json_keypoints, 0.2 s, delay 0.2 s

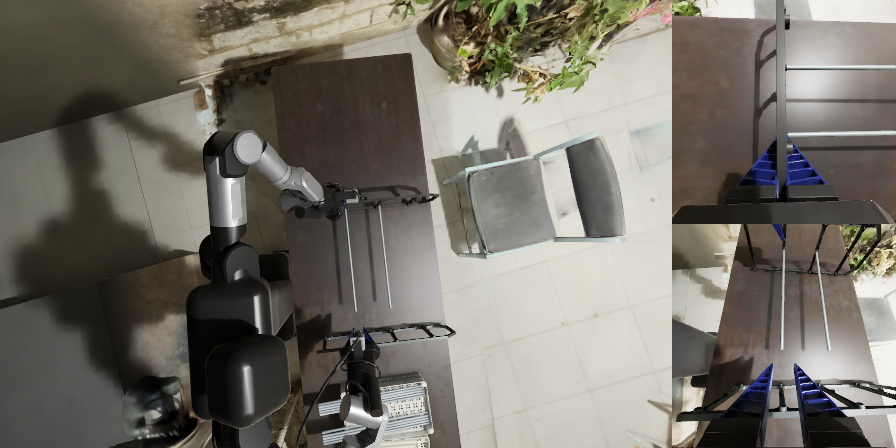R 318 -62 211, 3 63 -78, 100 2 5, 31. L 314 368 127, 50 -4 -87, 0 -100 5, 9. Camera 277 219 1428, 0 6 -100, 100 -10 -1
{"right": {"points": [314.9, -137.4, 304.5, 292.6, -62.8, 209.7, 343.7, -61.8, 212.3]}, "left": {"points": [254.3, 372.5, 231.1, 314.1, 353.2, 127.9, 314.0, 382.1, 126.5]}}

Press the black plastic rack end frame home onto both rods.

{"right": {"points": [319.2, -194.9, 311.3, 293.7, -126.7, 212.5, 345.2, -125.7, 213.3]}, "left": {"points": [254.1, 373.0, 231.1, 313.9, 358.0, 127.6, 313.9, 378.0, 126.7]}}
